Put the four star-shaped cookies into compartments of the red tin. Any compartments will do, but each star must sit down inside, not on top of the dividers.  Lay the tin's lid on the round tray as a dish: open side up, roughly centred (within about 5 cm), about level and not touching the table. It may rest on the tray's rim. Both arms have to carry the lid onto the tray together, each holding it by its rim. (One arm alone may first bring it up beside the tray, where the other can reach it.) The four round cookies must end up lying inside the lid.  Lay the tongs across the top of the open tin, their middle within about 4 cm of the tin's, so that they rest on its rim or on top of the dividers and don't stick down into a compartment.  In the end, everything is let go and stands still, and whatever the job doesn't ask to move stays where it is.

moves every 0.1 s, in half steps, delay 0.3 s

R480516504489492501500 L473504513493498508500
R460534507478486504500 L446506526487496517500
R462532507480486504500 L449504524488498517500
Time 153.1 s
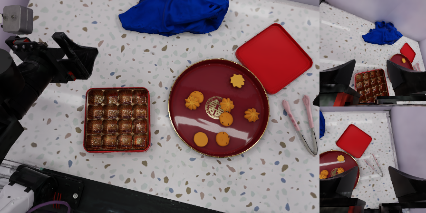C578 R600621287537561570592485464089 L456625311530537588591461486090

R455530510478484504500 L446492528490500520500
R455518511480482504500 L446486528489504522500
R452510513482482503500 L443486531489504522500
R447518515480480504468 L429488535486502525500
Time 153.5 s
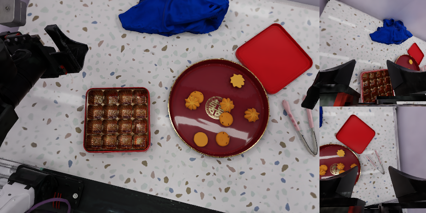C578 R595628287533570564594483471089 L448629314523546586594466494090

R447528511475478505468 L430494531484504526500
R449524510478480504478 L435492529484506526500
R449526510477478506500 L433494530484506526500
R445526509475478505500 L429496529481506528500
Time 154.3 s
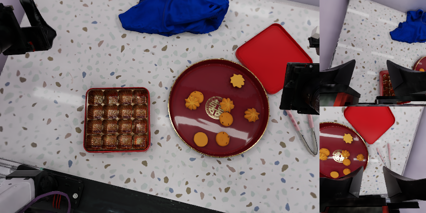C578 R581639290518585549598483494057 L425630325507565575599488501090

R427552507462470507500 L463488512493502515500
R427554505462470509500 L484488497497502510500
R430554502462470509500 L492484498500502506500
R433554501460470509500 L491480502503500505500
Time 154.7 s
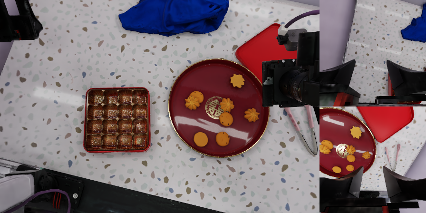C578 R572648292511593535599485509057 L418632329502571570600497501090

R435556499460470509500 L494480505
R440556497466474509500 L494488505
R450552493473480506500 L498496501
R461540490479486506500
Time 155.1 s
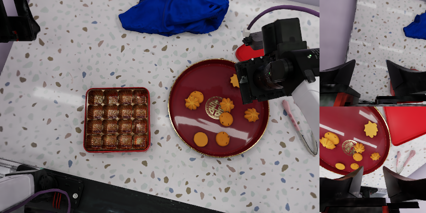C578 R563659294504598518597492524057 L417631329501572570600499499090

R468524497488488507500
R477518501493492504500
R481516501497494503500
R483516501
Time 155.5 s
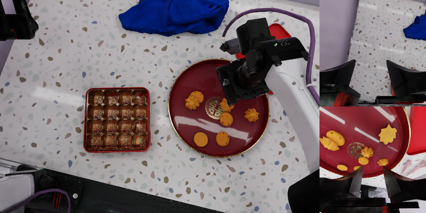C578 R557668294501600506594497533057 L417630329500572570600500500090

R485518500
R488522498
R489526497
R487528496
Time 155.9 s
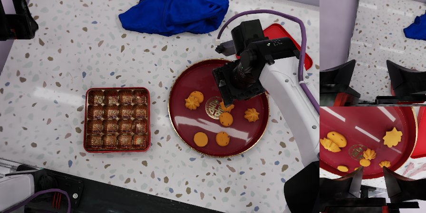C578 R556670294500600506594498534057 L417630329500572570600500500090

R487526496
R487520494
R489514495
R491510495
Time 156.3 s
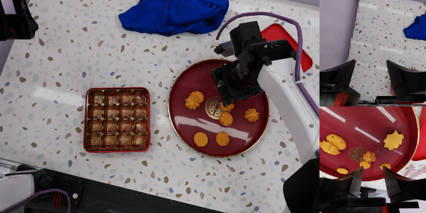C578 R555672294500600506594498534057 L417630329500572570600500500090

R492510493
R492508493
R493506494
R497502497
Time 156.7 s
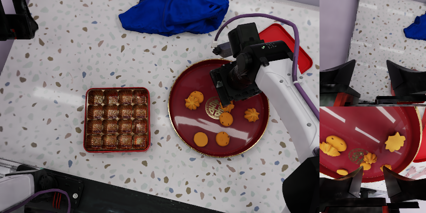C578 R555673294500600506594498535057 L417630329500572570600500500090

hold
hold
hold
R497504503
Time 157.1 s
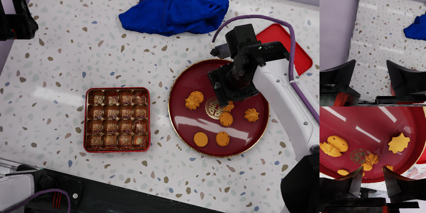C578 R554674293499600504594499535057 L417630329500572570600500500090

R492510506
R492522506
R493530508
R495532509
R498534508
R498530508
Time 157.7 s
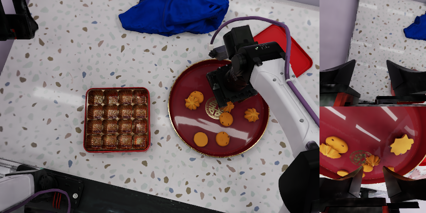C578 R553677293500600502593500536057 L417630329500572570600500500090

R497524510
R497516511
R497518511
R497518511
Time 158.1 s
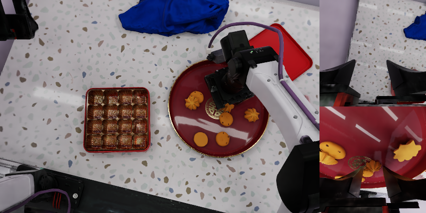C578 R553681293500600502593500536057 L417630329500572570600500500090

R497518510
R497518510504502501492
R497518510504502501492
R497518510504502501494
R497518510
R497518510
R497518510
